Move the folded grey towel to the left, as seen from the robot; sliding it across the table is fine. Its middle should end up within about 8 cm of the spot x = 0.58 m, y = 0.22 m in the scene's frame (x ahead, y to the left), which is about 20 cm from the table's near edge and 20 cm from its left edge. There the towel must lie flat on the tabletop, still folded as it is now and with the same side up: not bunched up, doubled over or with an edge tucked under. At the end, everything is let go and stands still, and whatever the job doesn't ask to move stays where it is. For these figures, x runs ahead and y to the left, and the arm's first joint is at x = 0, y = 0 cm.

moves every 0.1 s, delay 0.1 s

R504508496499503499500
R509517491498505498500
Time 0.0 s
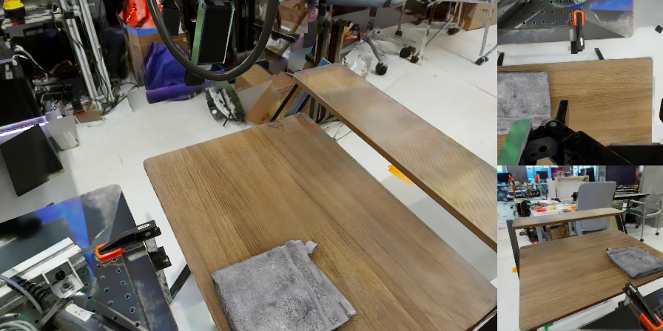C541 R482551358475596512460479589088e402452290

R516528485497509497500
R521536480496512496500
R521535480496511496500
R522536479496512495500
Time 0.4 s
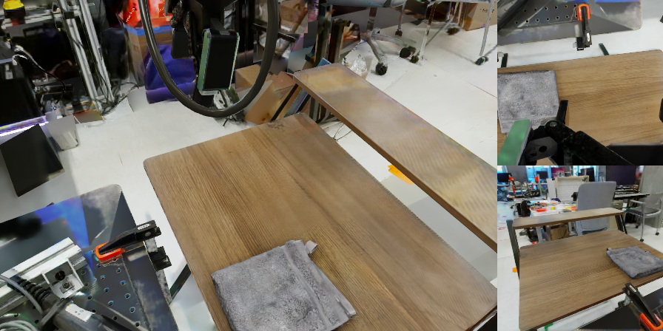C541 R486559354477597512467481593088e404452291

R522537479495512495500
R522536479495512495500
R522538478495513495500
R523539478495513495500
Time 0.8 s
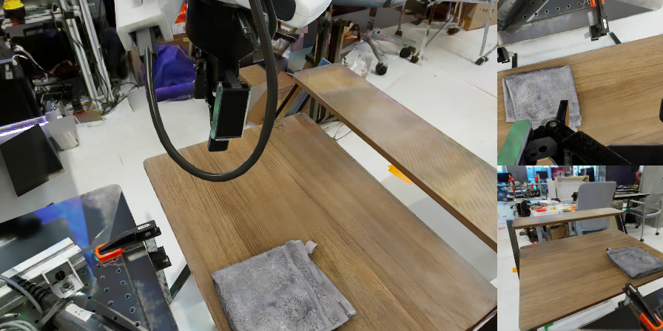C541 R492570349482598511477485596088e408453292

R523538478495513495500
R523539478495513495500
R523540478495513494500
R522539479495513495500
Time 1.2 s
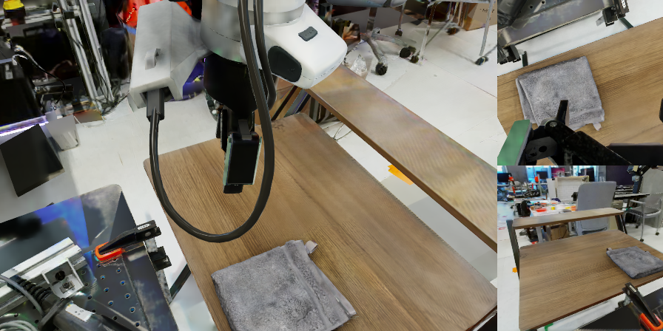C541 R497580344487599510488489599088e413453294

R521540480495513495500
R521542481495513495500
R520541482495512495500
R519542483495512495500
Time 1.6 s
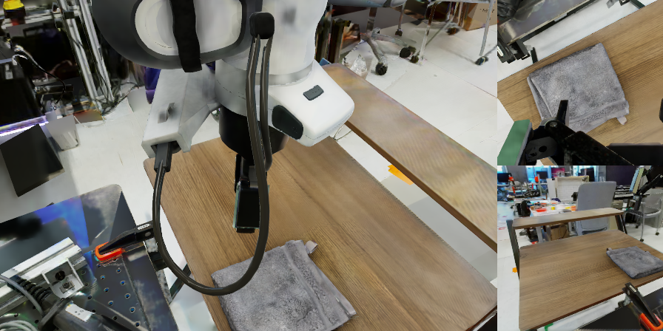C541 R503593338492599507501493600088e421456298

R518540484495512495500
R516536486496511496500
R514531488496509496500
R512525490497508496500
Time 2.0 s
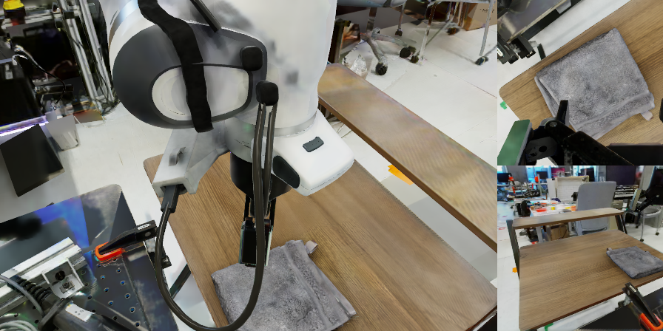C541 R506605334496600504511497599088e429459301

R511520491497506497500
R510515493497505497500
R510512494498504497500
R510510495498504497500
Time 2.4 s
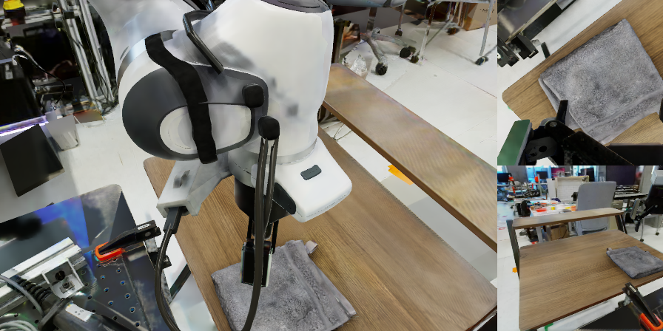C541 R507610332497600502516498599088e433461303

R509509496498504498500
R509509496498504498500
R509509497498503498500
R509507498498502497500
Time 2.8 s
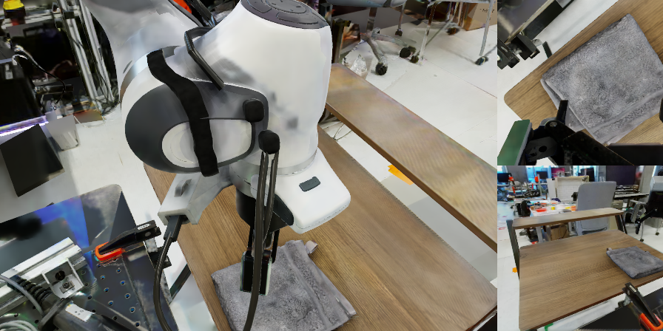C541 R508613331498600501519499598088e435462303

R509505499499502498500
R508502500
R508501500
R508500501
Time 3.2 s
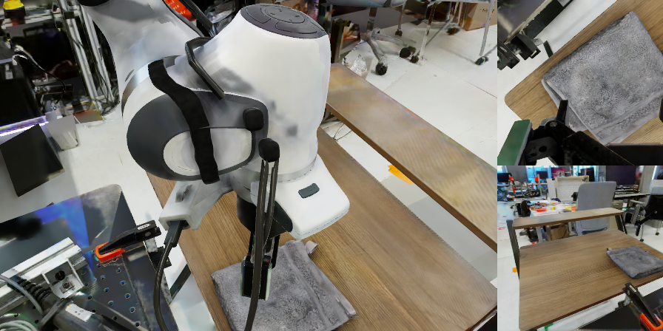C541 R508614330498600501520499598088e436462304

R508500501
R506500501
R504501500
R502501500
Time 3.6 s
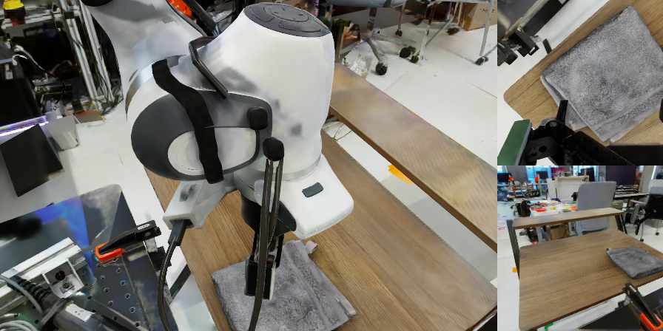C541 R510614330500600501521499598088e437463304

hold
hold
hold
hold
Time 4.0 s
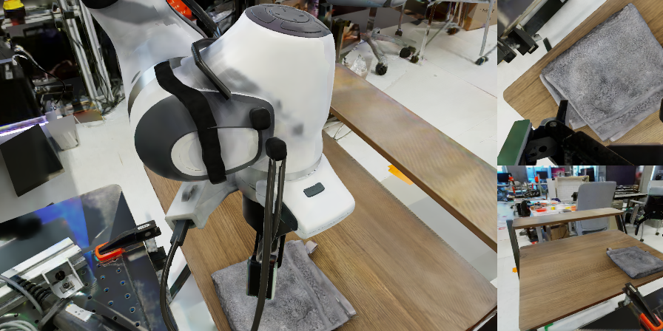C541 R510614330500600501521500598088e438463305

hold
R504511500
R509523499
R514536499500499500500
R518546498
R517542499
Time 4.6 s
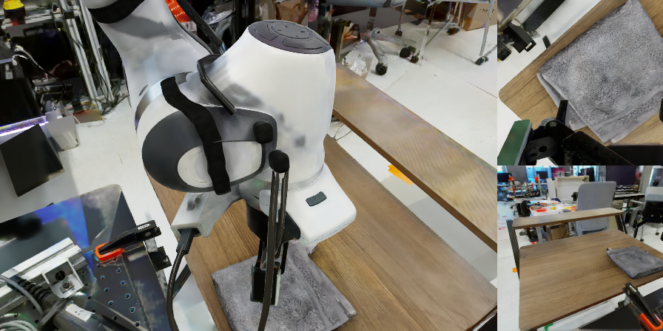C541 R512621330501600500521500598088e442467307

R516542499
R514538500
R513534501
R510527502
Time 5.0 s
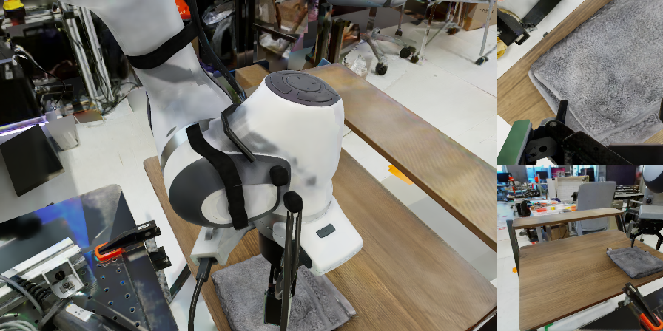C541 R516632329501600498521502598088e451474310

R507523503
R504519504503499501500
R502516504503499501500
R501513504503499501500
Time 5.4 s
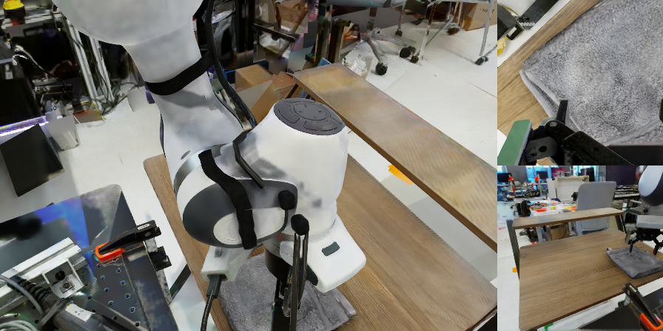C541 R518638329501600498520502598088e456479312

R501512504503499501500
R501509504503500501500
R500509504503500501500
R500509504503500501500
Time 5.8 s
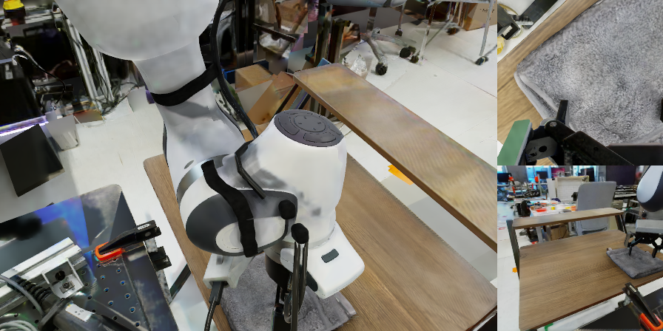C541 R518641329501600497520503598088e457481313

R500508504503500501500
R500506504503500501500
R500504504503500501500
R500503504503500501500
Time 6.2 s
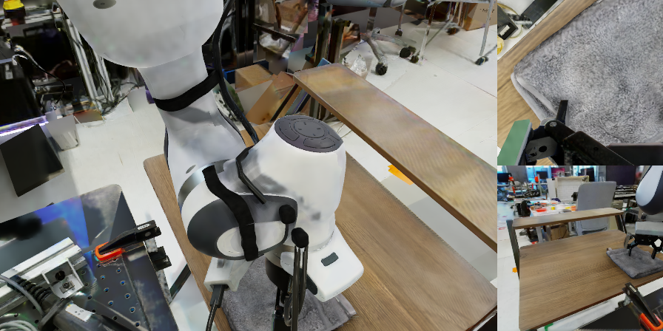C541 R518642329501600497519503598088e458482313

R500503504503500501500
R499503503503500501500
R499503503
R499503502
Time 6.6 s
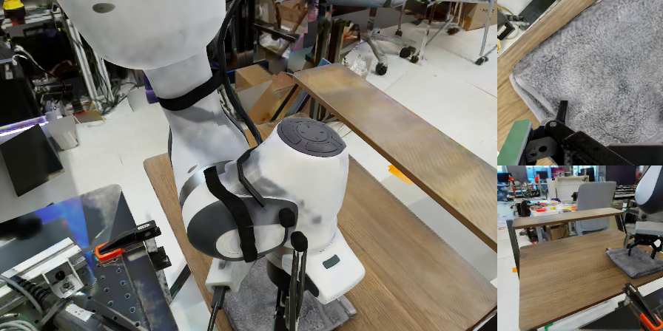C541 R518643329500600500520500598088e459483312

R499502502
R499502502
R499502501
R499502501
R499502501
R499502501
R499501501
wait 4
R497502507
R496503514
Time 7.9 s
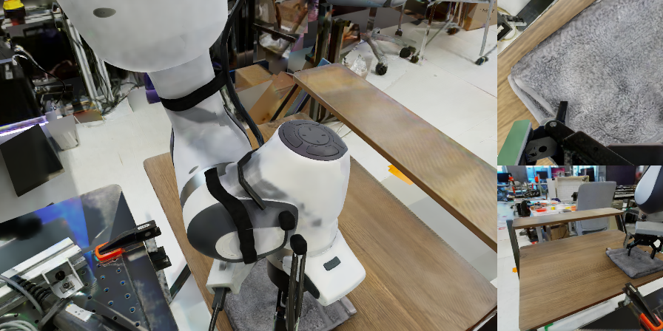C541 R518643330500600500519500598088e459483312

R494503528
R491503539
R488503548
R487503551
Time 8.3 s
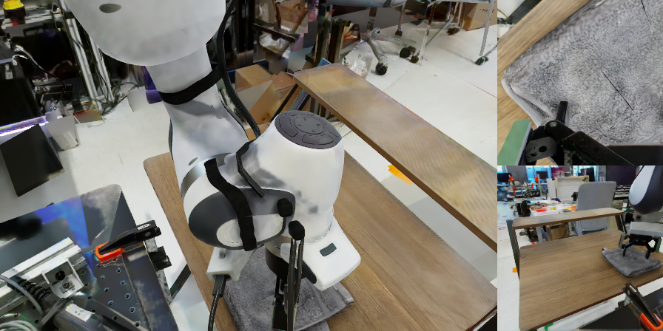C541 R517643339501600501518498598088e458484316

R488502545
R488502542498502501500
R489501541498502502500
R490501536497502502500
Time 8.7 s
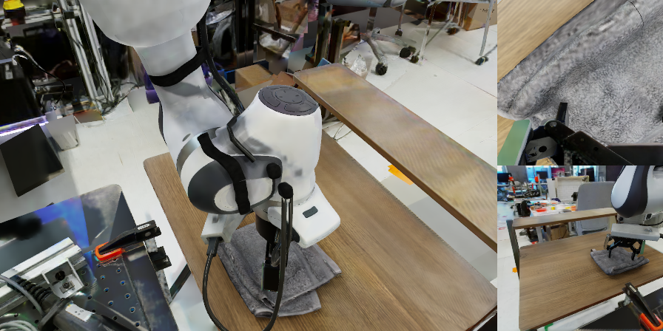C541 R515644354502600503517497598088e456486323

R490501538497503502500
R490501540497503502500
R491500536497503502500
R491500537497502501500
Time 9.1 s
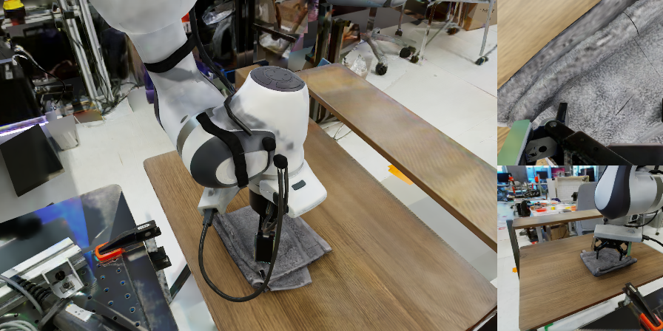C541 R512644367501600503518497598088e454487329

R491500538496502501500
R492500535496502501500
R492500537496502501500
R493500539497502501500
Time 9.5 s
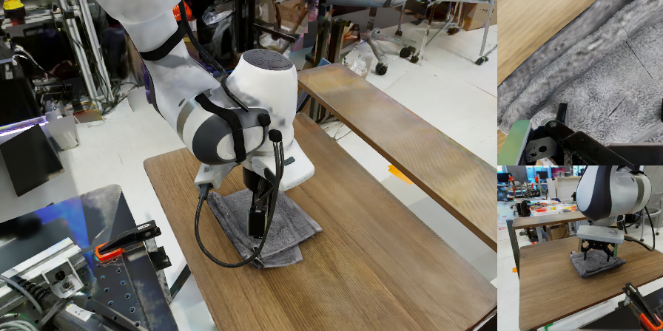C541 R509644380501600503517497598088e451490334

R495500535497503501500
R495500535497503501500
R496500532496503501500
R497500529496502500500
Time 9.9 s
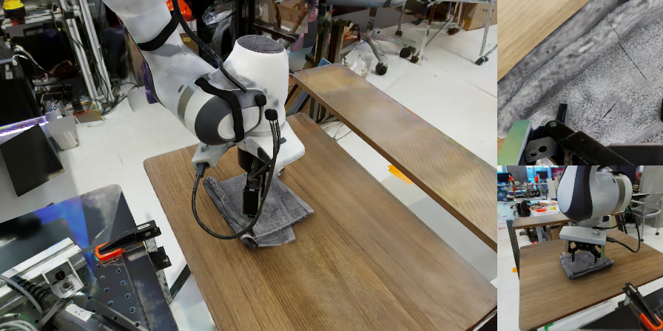C541 R507644392500600503518497598088e449493339

R498500524496502500500
R499500516496502500500
R500500512496502500500
R501500509497502500500
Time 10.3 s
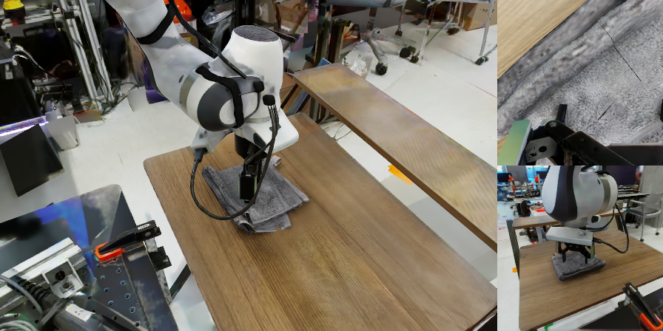C541 R505644399500600503517497598088e447495342

R501500508497502500500
R500500507497502500500
R500500507497502500500
R499500508497502500500
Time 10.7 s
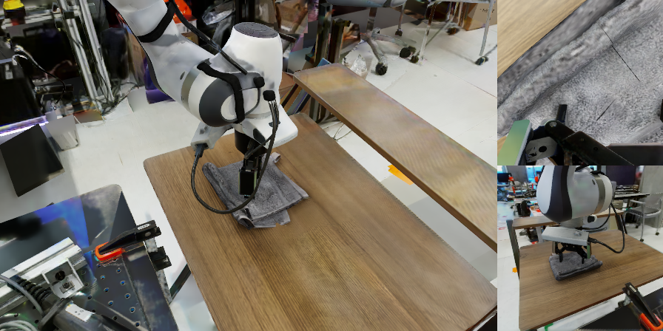C541 R505644402500600503517497598088e447496343

R499500508496502500500
R499500505496502500500
R500500502496502500500
R501500499497502500500
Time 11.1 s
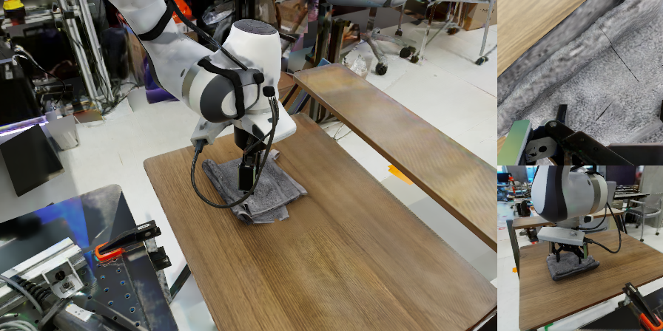C541 R505644405500600503517497598088e447497344

R501500497497502500500
R501500497497502500500
R501500497497502500500
R501500497497502500500
R501500497497502500500
R501500497497502500500
R501500497497502500500
R501500497497502500500
R501500497497502500500
R501500497497502500500
R501500497497502500500
R501492497497502500500
R501484497497502500500
R501468496497502500500
R500452496497502500500
R497436493496503500500
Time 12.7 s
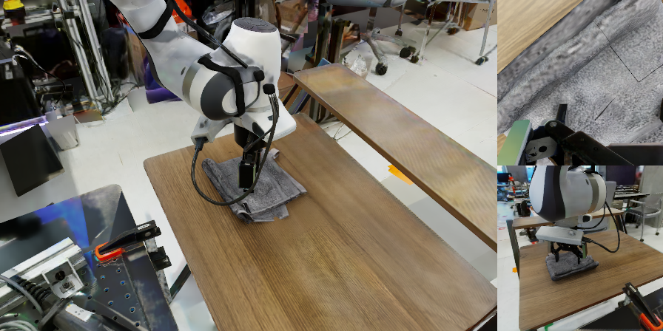C541 R505642406500600503517497598088e445495344

R494425490496503500500
R490419485496503499500
R486418480496503499500
R485427476496502500500
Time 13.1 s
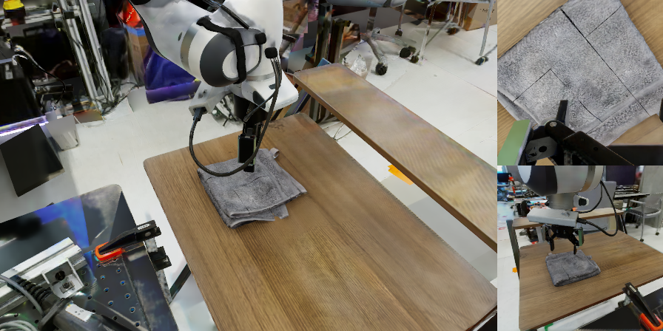C541 R505625409500600504518496598088e441487341

R485435474496502500500
R489454474496502500500
R492469475495502499500
R495480477495502499500
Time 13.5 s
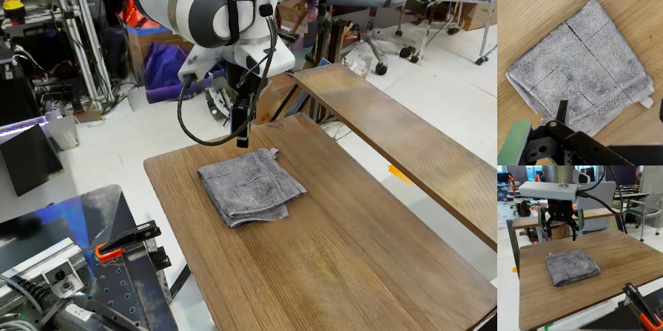C541 R502613408499600504517496598088e437479336

R496485478495502499500
R498485480495502499500
R499484481495502498500
R499484484496502498500
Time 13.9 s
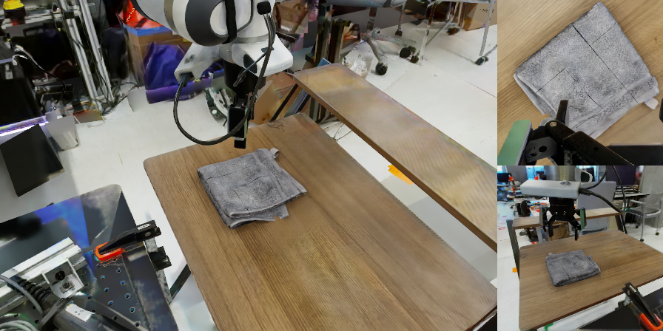C541 R501613405499600502518498598088e436477335

R498486490
R498490494
R499496498
hold
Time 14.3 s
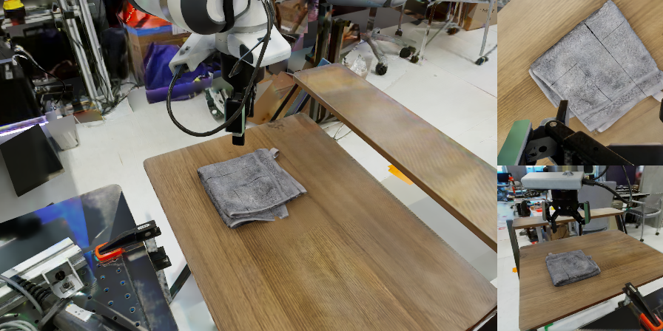C541 R500608403500600500520500598088e434475333

R501504501
R502504502
R502503503
R503503503
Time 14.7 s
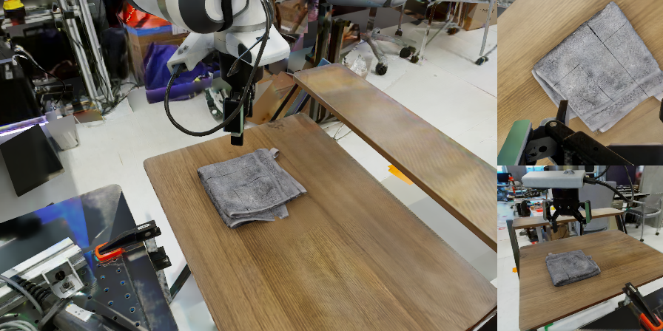C541 R500608402500600499520501598088e433474333

R503503503
R503503503
R503503503
R503502504
R503501504
R503500504
R502500503
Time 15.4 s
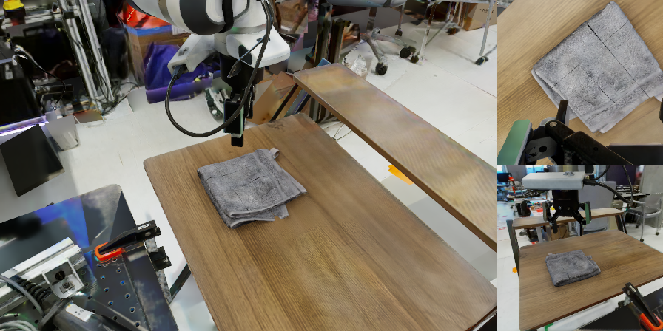C541 R500609402500600499520501598088e434475333

R501500502
hold
hold
hold
